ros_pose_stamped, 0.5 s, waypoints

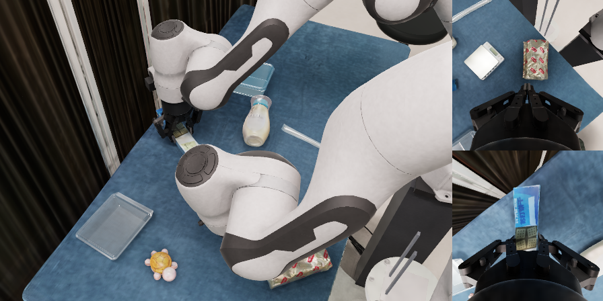R 659 -76 43, -1 1 -100, -59 -81 0, 38. L 370 180 115, -20 -21 -96, -72 69 -1, 1. Camera 244 584 942, 25 -57 -78, -92 -40 0
right_pose: {position: {x: 0.6589, y: -0.0759, z: 0.0429}, orientation: {x: -0.951, y: 0.308, z: 0.005, w: 0.003}}
right_gripper: {position: 0.0384}
left_pose: {position: {x: 0.3696, y: 0.1802, z: 0.1147}, orientation: {x: 0.386, y: -0.911, z: 0.061, w: 0.134}}
left_gripper: {position: 0.0012}

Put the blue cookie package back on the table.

right_pose: {position: {x: 0.6601, y: -0.0762, z: 0.0354}, orientation: {x: -0.952, y: 0.307, z: 0.002, w: 0.000}}
right_gripper: {position: 0.0385}
left_pose: {position: {x: 0.3695, y: 0.1804, z: 0.1147}, orientation: {x: 0.385, y: -0.911, z: 0.060, w: 0.134}}
left_gripper: {position: 0.0004}
